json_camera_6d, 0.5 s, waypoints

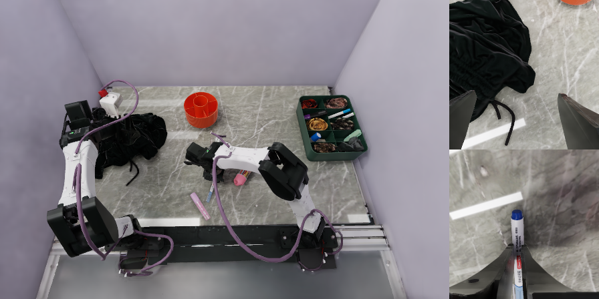R -39 114 1017, 8 17 98, 97 22 -11, 10. L -344 -66 886, 31 -33 89, 94 21 -25, 86. Camera 956, 2 -50 -86
{"right": {"position": [-0.039, 0.114, 1.017], "rotation": [0.239, -0.960, 0.146, 0.968, 0.223, -0.114], "gripper": 0.010}, "left": {"position": [-0.344, -0.066, 0.886], "rotation": [0.108, -0.918, -0.381, 0.945, 0.214, -0.248], "gripper": 0.086}}

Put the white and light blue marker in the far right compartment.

{"right": {"position": [-0.037, 0.090, 0.975], "rotation": [0.238, -0.961, 0.142, 0.968, 0.223, -0.114], "gripper": 0.000}, "left": {"position": [-0.344, -0.066, 0.886], "rotation": [0.109, -0.918, -0.382, 0.944, 0.215, -0.248], "gripper": 0.086}}
